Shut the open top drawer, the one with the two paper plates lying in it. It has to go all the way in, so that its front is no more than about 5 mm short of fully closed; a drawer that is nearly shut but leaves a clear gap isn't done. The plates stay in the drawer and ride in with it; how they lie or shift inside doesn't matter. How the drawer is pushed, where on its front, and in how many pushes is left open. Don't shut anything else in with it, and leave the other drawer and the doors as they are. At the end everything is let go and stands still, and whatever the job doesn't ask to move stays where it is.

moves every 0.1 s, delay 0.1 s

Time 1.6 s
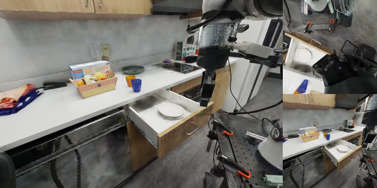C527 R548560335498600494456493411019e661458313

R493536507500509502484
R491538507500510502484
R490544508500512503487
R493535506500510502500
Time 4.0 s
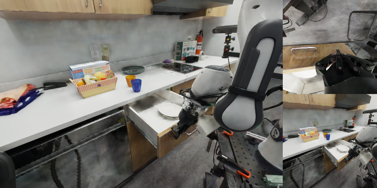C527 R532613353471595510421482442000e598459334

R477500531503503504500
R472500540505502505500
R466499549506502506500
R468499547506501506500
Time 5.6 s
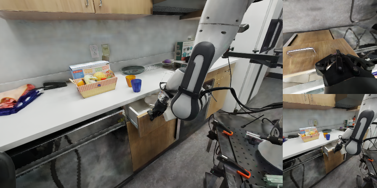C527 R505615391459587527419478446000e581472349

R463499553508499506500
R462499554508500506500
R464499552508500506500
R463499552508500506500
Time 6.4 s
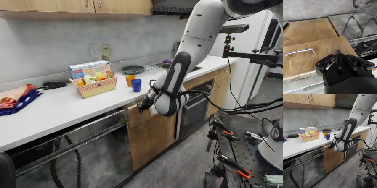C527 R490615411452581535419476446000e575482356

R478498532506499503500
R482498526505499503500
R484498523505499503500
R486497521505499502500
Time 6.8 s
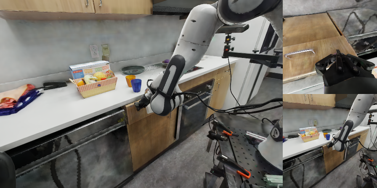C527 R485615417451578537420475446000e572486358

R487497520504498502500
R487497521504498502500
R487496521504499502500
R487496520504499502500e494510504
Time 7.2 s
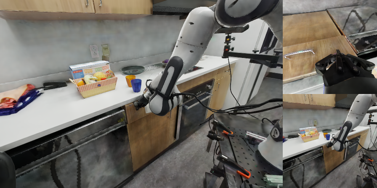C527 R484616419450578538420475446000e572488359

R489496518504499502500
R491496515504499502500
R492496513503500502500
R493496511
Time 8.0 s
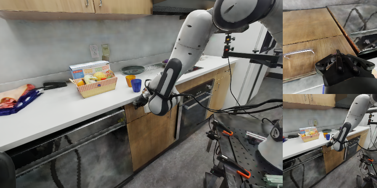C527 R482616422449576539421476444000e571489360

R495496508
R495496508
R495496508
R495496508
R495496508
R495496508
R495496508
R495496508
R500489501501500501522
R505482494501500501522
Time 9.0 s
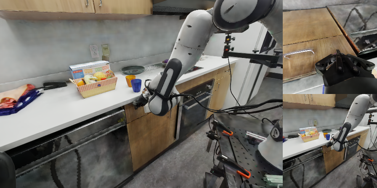C527 R482616422449576539421476444003e571489359

R513467482501500501540
R520452469501500501540
R529443460500501500540
R538442452498501499540
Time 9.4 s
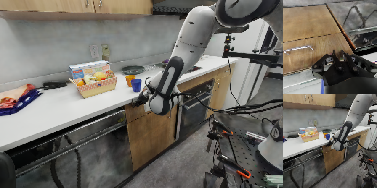C527 R482609420447574542422475443033e572486357

R539452454497501498540
R539462459497500497540
R534478471497500496533
R529490479497500495524
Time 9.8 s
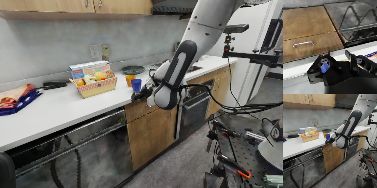C527 R487594410445572542422474444072e579474348

R524498485497500495516
R520501487497499495507
R518502487497499495500
R516501487497499495500
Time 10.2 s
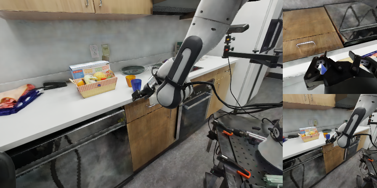C527 R489593410446573543421474444087e581471346

R514499489498498496500
R509497491499498497500
R505497495
R502499497
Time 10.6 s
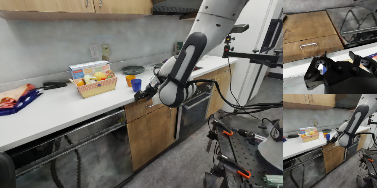C527 R493593407448575541421476444087e584469345

hold
R498502501
R497503502
R497502502
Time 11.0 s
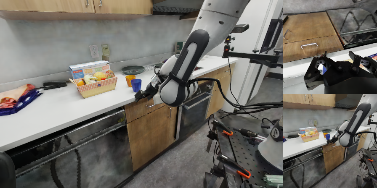C527 R493593406449576540421476444087e585468344

R497502502
R498502502
R498502502
R498502502
R498502502
R497502503
R497502503
R497501503
R498500502
R499499502
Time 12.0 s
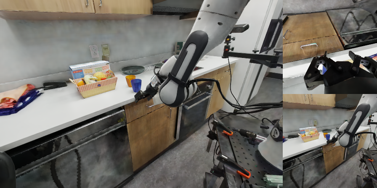C527 R493594406449576540421476444087e584469345

hold
hold
hold
hold
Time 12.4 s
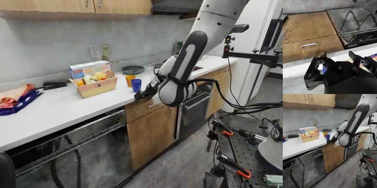C527 R493593407449576540421476444087e584469345

hold
hold
hold
hold
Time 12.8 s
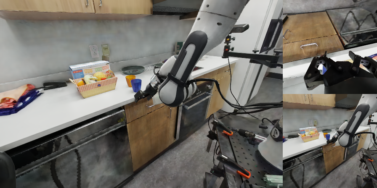C527 R493593407449576540421476444087e584469345

done
